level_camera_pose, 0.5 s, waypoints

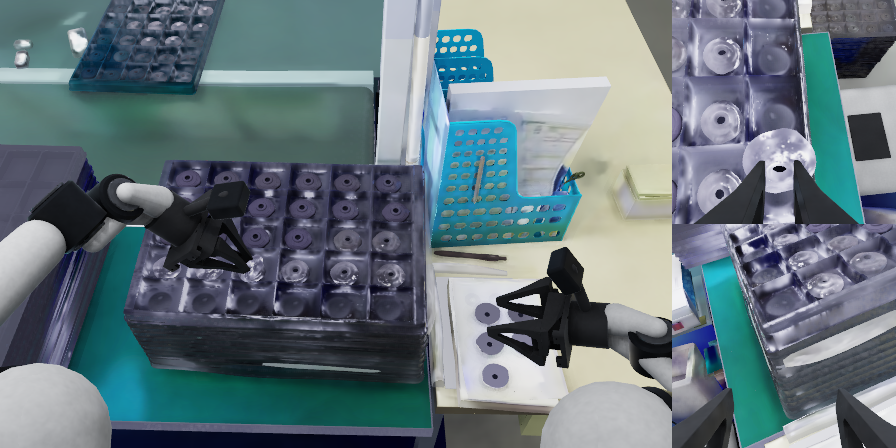R 214 745 451, -88 35 31, 38 15 91, 54. L -132 698 509, 70 71 -9, -13 0 -99, 15. Camera 949, -1 77 64, 100 1 0
R554686363412535531538515591054 L467675377570571491487500401015

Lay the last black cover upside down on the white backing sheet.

R534672366409475532527522594055 L503671374596516479479497402010
